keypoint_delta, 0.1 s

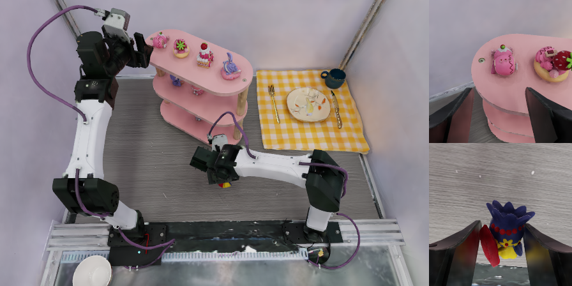R 19 863 358, -1 88 47, 98 -7 16, 46. L -229 523 643, 35 7 93, 94 3 -35, 60. Camera 955, -1 87 50, 100 1 0

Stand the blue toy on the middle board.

R502491502539465554449472539 L486519470493506507481513500
